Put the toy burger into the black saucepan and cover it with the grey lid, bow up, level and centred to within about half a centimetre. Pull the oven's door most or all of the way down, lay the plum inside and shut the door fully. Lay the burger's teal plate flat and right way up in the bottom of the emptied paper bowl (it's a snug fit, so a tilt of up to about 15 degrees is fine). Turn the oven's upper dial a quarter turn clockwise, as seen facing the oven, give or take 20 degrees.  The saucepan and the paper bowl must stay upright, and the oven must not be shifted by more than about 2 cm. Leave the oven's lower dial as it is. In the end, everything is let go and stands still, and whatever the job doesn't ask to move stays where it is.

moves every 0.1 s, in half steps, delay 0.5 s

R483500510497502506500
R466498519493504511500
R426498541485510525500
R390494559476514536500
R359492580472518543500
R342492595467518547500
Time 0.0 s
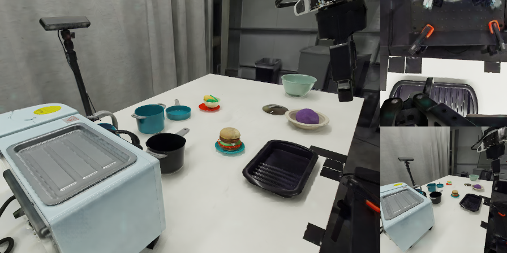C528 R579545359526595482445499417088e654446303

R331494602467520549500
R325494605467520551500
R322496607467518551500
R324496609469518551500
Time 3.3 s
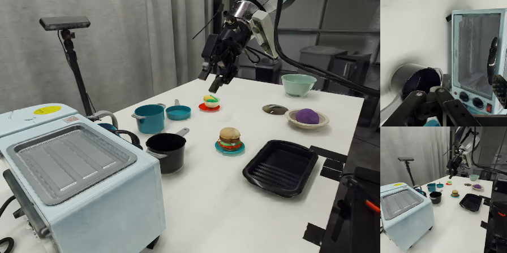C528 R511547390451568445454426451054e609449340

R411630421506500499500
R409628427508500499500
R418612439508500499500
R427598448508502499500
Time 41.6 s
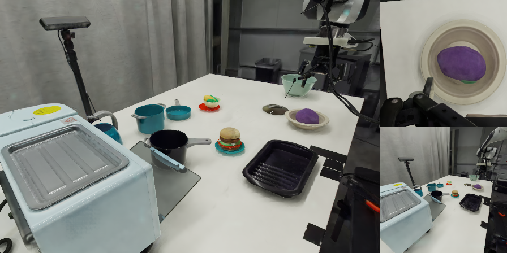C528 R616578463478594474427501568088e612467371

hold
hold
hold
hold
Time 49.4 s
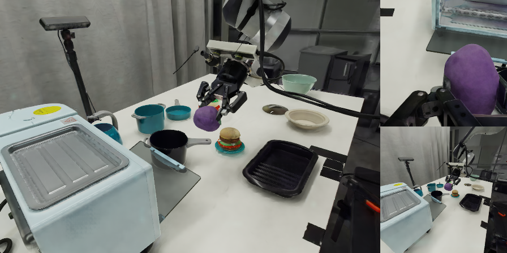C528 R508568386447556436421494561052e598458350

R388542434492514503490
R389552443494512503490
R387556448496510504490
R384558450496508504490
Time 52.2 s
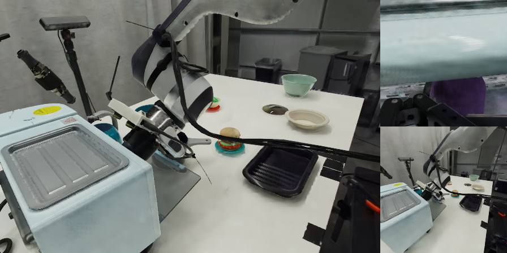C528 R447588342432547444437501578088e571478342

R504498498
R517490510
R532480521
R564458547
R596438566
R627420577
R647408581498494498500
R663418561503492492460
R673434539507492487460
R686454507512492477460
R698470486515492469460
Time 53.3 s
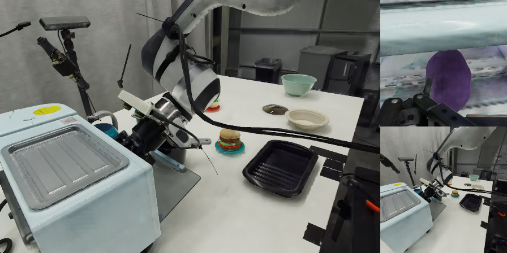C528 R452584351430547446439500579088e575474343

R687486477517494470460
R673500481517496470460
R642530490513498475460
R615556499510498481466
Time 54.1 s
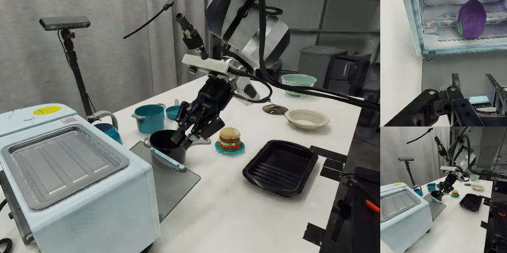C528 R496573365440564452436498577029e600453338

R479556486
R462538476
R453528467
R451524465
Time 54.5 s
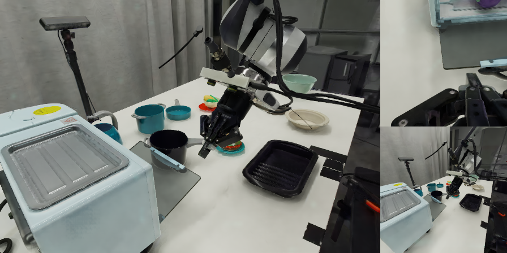C528 R507582365444569454436499577000e602451337

R459506470
R466490478
R466456480498500504500
R460426476495502506500
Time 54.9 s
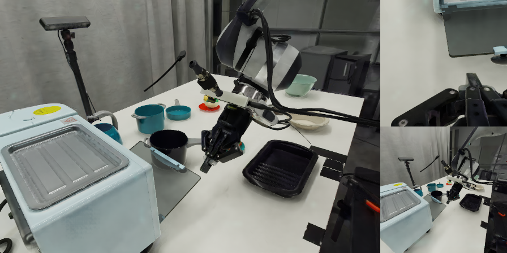C528 R507592363445570453436501577000e596455340

R452404461491502509500
R445392446487502513500
R437398429480502520500
R432408419473500525500
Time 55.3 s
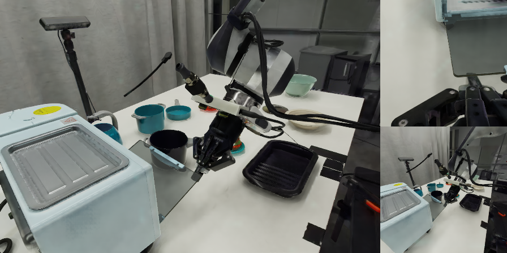C528 R502593358446570453435500576000e594456339

R434432419469500527500
R435452427471498527500
R445472442478498524500
R450486455482498518500
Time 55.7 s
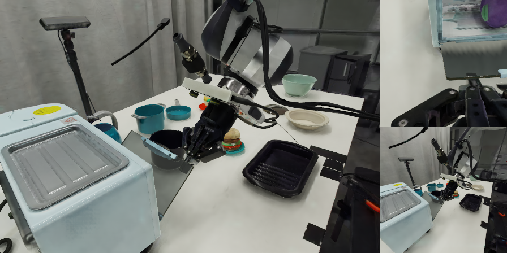C528 R496584355443567453435498576000e596454336

R457494466486498515500
R459496470489498513500
R470498479491498509500
R477498488493498505500
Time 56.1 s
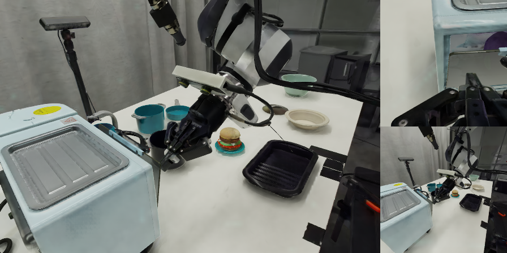C528 R485572341434552446436500577000e598452334

R484496494493498505500
R486494497493498505500
R486494495493498505500
R486494495493498505500
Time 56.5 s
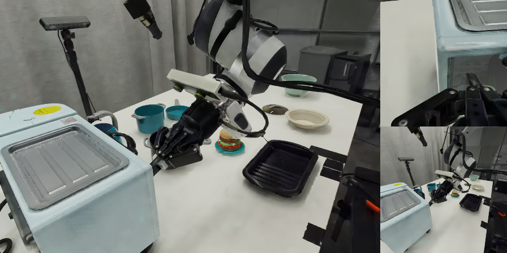C528 R480571336431545443436500577000e595454335

R486494495496498504500
R486494495
R488494495
R491494493
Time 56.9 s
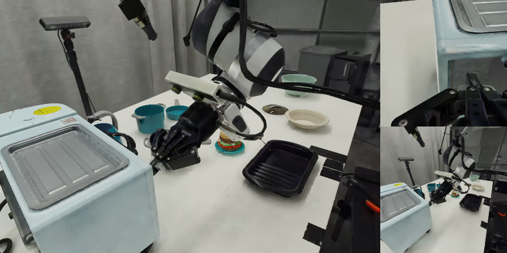C528 R480571336431545443436500577000e594454335

R493496491
R493496489
R495496489
R495496489
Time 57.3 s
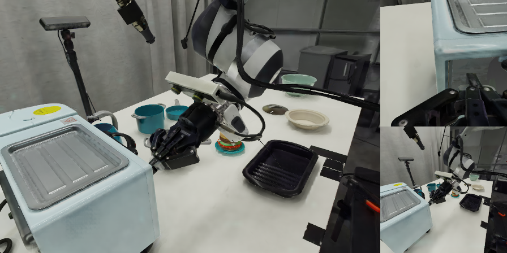C528 R479571336431543442436500577000e593455335

R495496489
R495496489
R495496489
R508496503
R520496516
R540496542
R559498568
R553502588500498500540
R541504595498498500540
R500506600496496504540
R461510605495496506536
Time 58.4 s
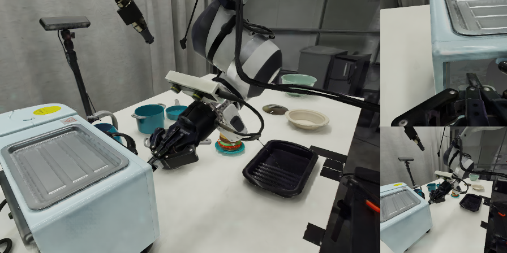C528 R479571337430541441436500577000e593455336

R426518613493494505526
R405524621489492505517
R395528624487492505507
R389532624487494505500
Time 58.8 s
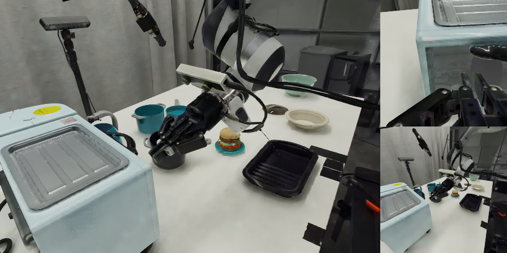C528 R482568349428538441437500577018e594456340

R388534615490494503500
R389534607490494503500
R397530588492492501500
R408528573492492499500
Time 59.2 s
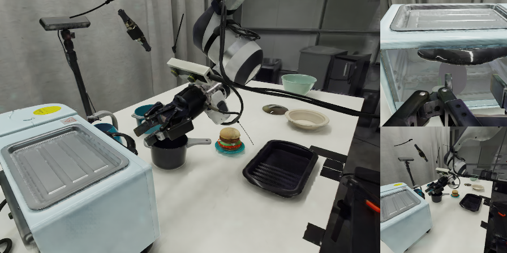C528 R470566364426529440437498577049e587465349

R425528543494494497500
R438526518496496496500
R454524497499496494500
R463520488501496492500
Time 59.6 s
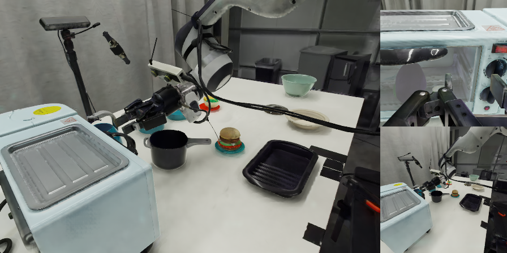C528 R453568380424521438436498577049e577482359

R471518489503498490500
R477516492503500490500
R482516498505502488500
R486518503505502488500
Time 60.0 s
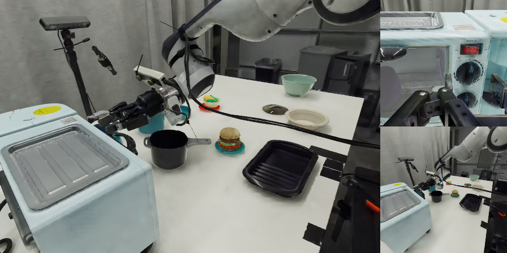C528 R441571384425516436435499576049e572497363

R491516509505504488500
R495516514503504488500
R496516516503504488460
R498516516503504488460
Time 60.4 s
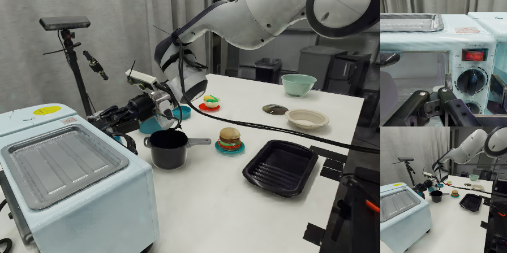C528 R437572380426514434433499574049e570502362

R498516516505504488460
R499514514505504488465
R503512512505504490475
R501512508505502490485
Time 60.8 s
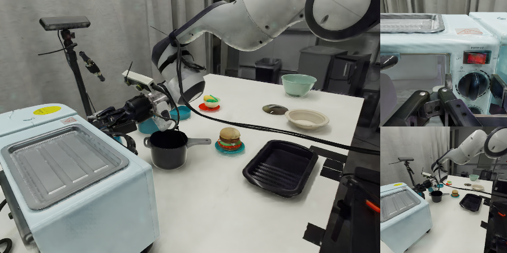C528 R435572379426514434433498574047e569503362

R504510502503500490491
R504510502503500490491
R504510502503500490491
R504510502503500490491
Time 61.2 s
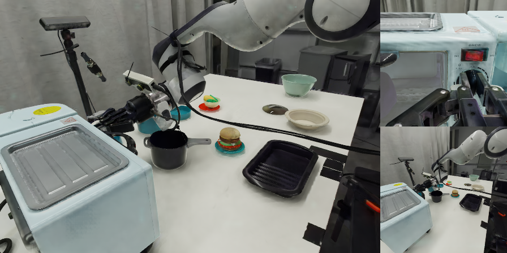C528 R436572380426515434434499575012e569503362

R504510502503500490491
R504510502505500492491
R504510502505500494491
R504510502505502494491
R504510502
R504510502
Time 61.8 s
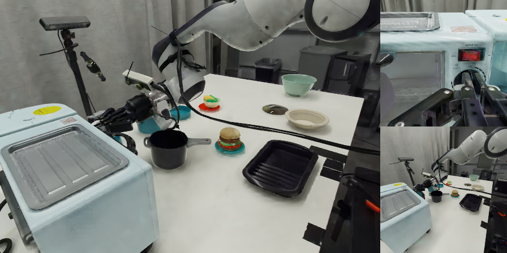C528 R435572380426515435434500575009e569503362

R504510502
R504510502
R504510502
R504510502491504491491
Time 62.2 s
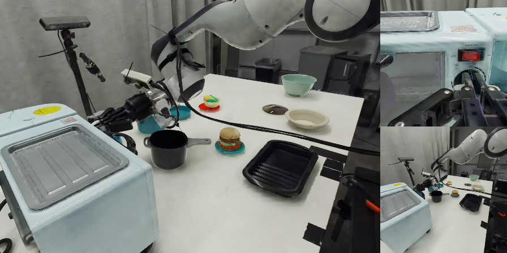C528 R435572380427517434433501575009e569503362

R504510502482506482491
R506510503461512464491
R506510503445516450491
R506510501430518439491
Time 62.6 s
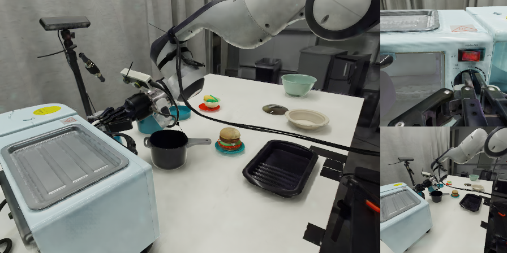C528 R435572380427518434433500575009e569502361

R506510501420520432491
R508510499415522427491
R508508497413522427491
R509508495411522427491
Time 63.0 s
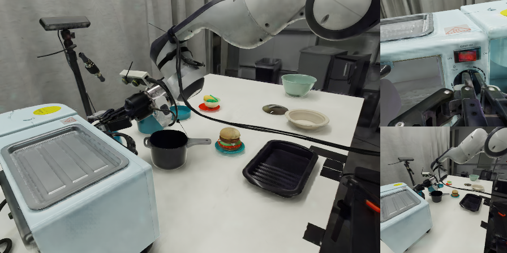C528 R435572381426519435437517576009e569502361

R509506495409520427491
R509504493414518431491
R509502491420518438491
R511500491436512453491
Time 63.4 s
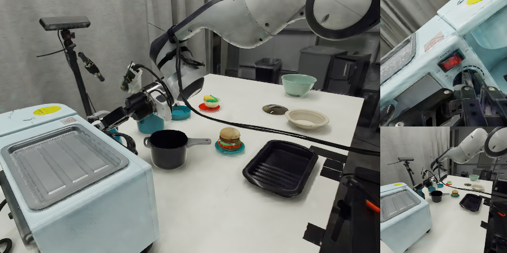C528 R435573381426520436460564566009e569502361

R511500491451508467491
R509498491468504483491
R509498491481500492491
R509496491488498499520
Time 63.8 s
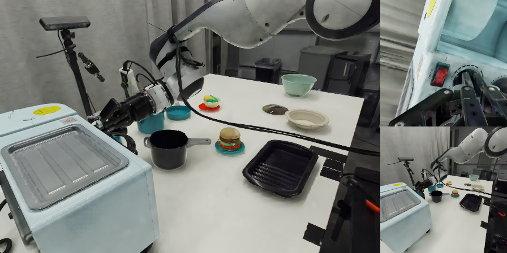C528 R435574382426521437498594534009e569502361

R509496489492498501520
R509496489492496503520
R505488492491498505510
R502482496493498507500
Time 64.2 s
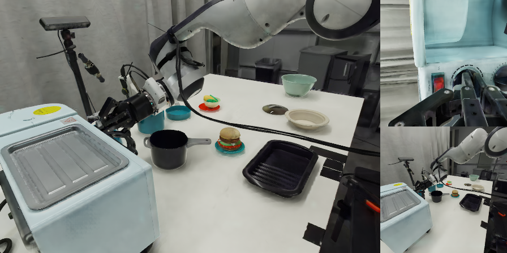C528 R435574382426522437518598512009e569502361

R502482498495498508500
R502486498497498506500
R502490498
R502494498
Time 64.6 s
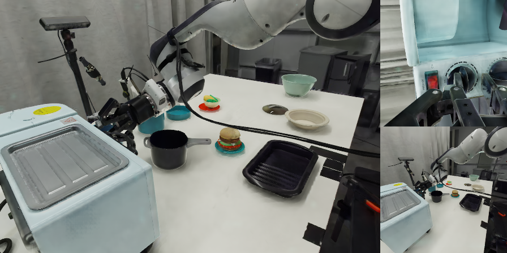C528 R436576381426522436520597510029e569502361

R500496498
hold
hold
hold
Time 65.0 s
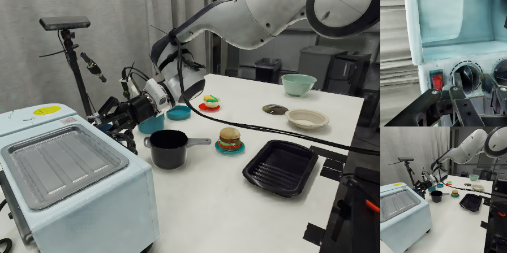C528 R436574381426520436519598508029e569502362

hold
R513496513
R527492527
R553484533508498501500
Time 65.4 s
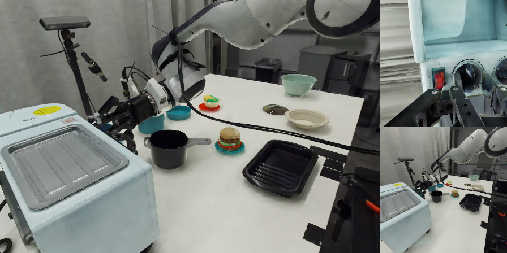C528 R436574380426519435518598508029e570502362

R575478536516496500500
R608466521542488498500
R632456505562482498500
R657446496580470502500
R672444493592462507500
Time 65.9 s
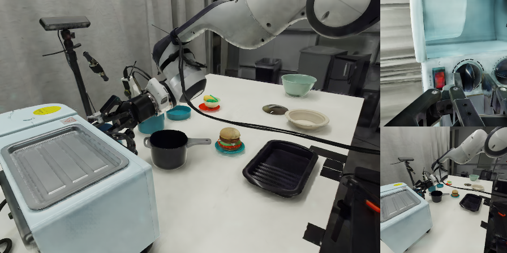C528 R437573382426518435517598508029e570501363

R673456501591452513540
R666470509589444519540
R649490521578432522540
R632504529570424525540
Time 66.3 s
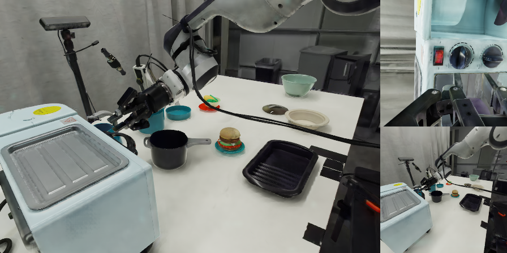C528 R450570388430529435512595529029e576491363

R613514535558414526536
R600520544550408525527
R587522555546404523517
R576522566544404523508
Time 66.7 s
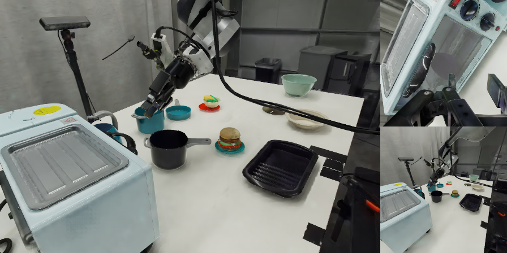C528 R473563389444552436490572568047e585472357

R569526569544402523500
R565528571542402522500
R565528571542400522500
R565524571542400522500
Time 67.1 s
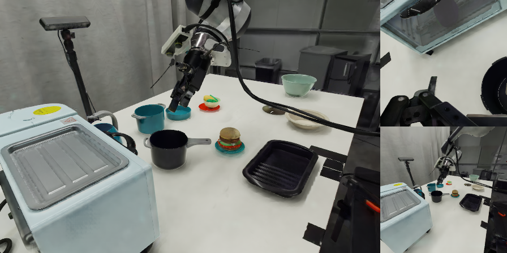C528 R492564393465566434449545573084e588469356

R567522571544400523500
R565520569546400523500
R564518567548402525500
R568514559548402525500
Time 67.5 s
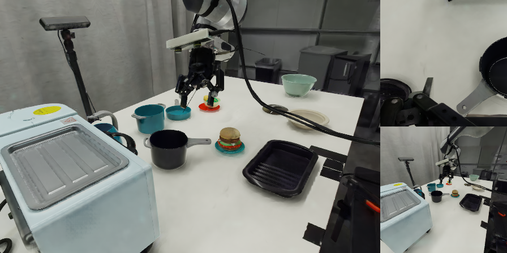C528 R505568401488578439413522545088e587471359

R571510551544406524500
R572506543542412524500
R559500530534432520500
R546496519527448515500
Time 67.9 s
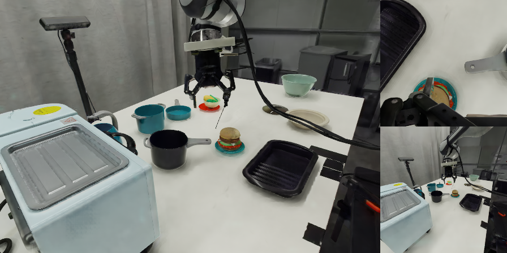C528 R516573412506589455400506498088e588471358

R527492509517468510500
R514490505511484507500
R505490507510492505500
R501490510510496505500
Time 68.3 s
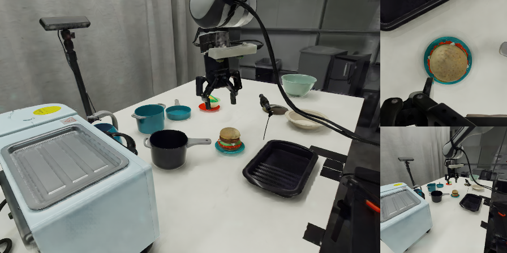C528 R526576421511597478412500453088e592464353

R499490512510498503500
R497490512508498503500
R497490508506500503500
R498494504
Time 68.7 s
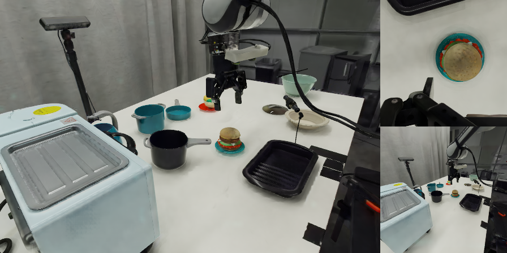C528 R530577421510598485421499439088e596459350

hold
hold
hold
hold
